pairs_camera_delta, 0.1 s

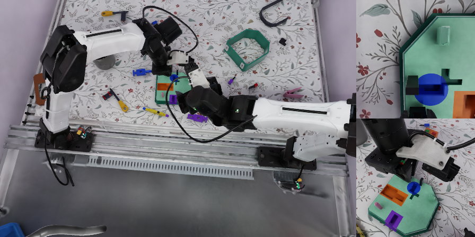R 42 -100 764, -38 -51 77, 88 -45 14, 93. L -37 -179 907, 25 31 92, -3 95 -31, 16. Camera 854, 1 -31 -95

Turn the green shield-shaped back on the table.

R: position x=+0 y=+0 z=+0 rotation rx=-0.1 ry=-0.1 rz=+0.0 | L: position x=+0 y=+0 z=+0 rotation rx=+0.0 ry=+0.1 rz=-0.1 grip=+29
